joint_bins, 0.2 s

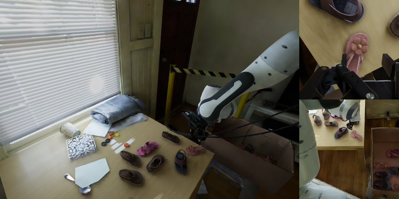R joints 14 37 -2 -119 20 156 96, 565 137 111, 0 14 -99, 98 -18 -3, 62. Camera 176 702 754, 73 -45 -52, -51 -86 3

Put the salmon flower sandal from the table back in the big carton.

128 128 128 128 128 128 127 177
